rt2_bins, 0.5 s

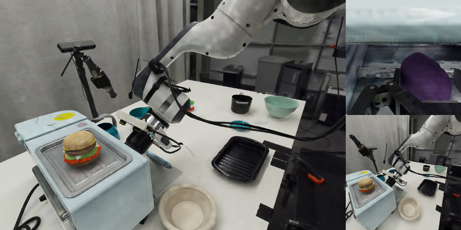R 666 280 90, 15 88 -45, 99 -17 1, 76. Camera 291 501 488, 49 -74 -46, -84 -54 -3

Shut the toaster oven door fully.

0 128 128 128 127 127 129 1
